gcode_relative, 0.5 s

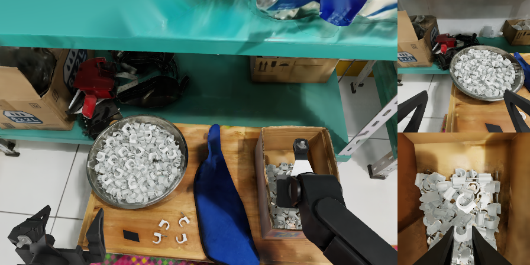R 544 -199 44, 27 -1 -96, 4 -100 2, 22. L 437 238 165, 93 2 -38, 2 -100 -1, 99. Camera 340 -21 711, 46 6 -89, 8 -100 -3

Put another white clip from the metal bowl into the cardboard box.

T1 G91 G1 X0.5 Y0.6 Z-0.1 A0.0 B-0.1 C0.0 S32.5
